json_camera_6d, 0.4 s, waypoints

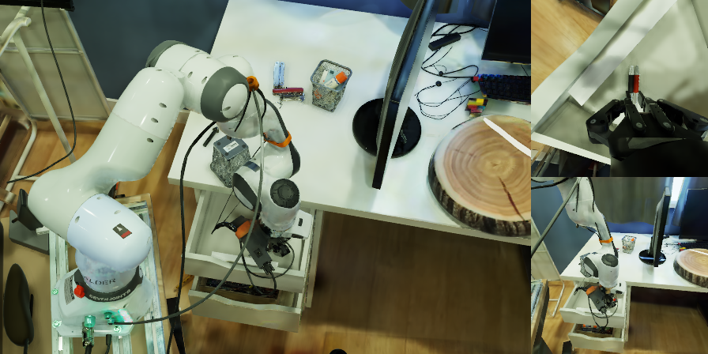R 10 184 1803, -10 43 90, -55 -77 31, 22. Camera 1476, 0 -56 -83
{"arm": {"position": [0.010, 0.184, 1.803], "rotation": [-0.827, 0.466, -0.313, -0.554, -0.772, 0.313], "gripper": 0.022}}

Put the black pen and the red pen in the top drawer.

{"arm": {"position": [0.008, 0.185, 1.802], "rotation": [-0.826, 0.463, -0.322, -0.554, -0.770, 0.315], "gripper": 0.000}}
